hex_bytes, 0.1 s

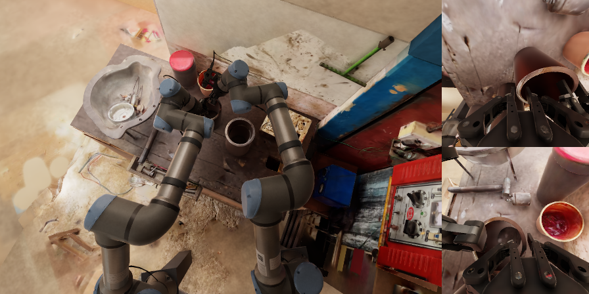R -52 1104 543, -40 91 6, 29 7 96, 28. L -69 1102 432, 41 91 -5, 28 -7 96, 28. Camera 1248, 0 97 26, 100 0 0

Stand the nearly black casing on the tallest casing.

7FC80480080780E7F7C7F7FC8017F5800800800C6D
